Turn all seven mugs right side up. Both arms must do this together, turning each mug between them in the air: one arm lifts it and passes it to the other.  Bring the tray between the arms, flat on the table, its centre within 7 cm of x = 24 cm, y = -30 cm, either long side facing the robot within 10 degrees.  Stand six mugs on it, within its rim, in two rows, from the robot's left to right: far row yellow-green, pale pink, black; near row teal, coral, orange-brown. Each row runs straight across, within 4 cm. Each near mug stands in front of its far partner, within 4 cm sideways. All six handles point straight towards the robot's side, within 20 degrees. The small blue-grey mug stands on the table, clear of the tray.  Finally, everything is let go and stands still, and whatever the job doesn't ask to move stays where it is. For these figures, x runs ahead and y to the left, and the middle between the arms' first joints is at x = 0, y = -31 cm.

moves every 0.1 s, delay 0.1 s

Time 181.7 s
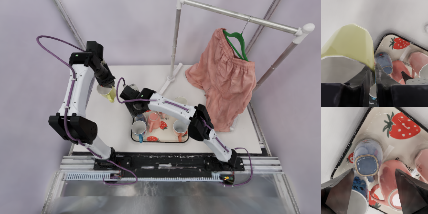C561 R464679343471585544585501553066 L432652365496592538585483549007

hold
R495501495498497499500
R491502489497495498500
R491510489497495498500
R493524490496496498500
R498543492495497495500
R500549495496498495500
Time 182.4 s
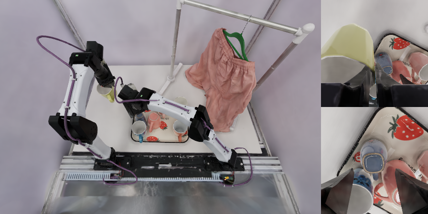C561 R462677341469584544583502555066 L432651365496592538585483549007

R498537498497498498500
R495533499
R494527500
R495523500
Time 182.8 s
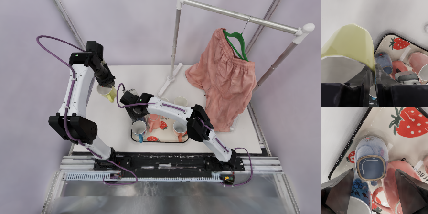C561 R463687340472586542583501556066 L432651365496592538585483549007

R496521500
R497519500
R497515499
R498513499
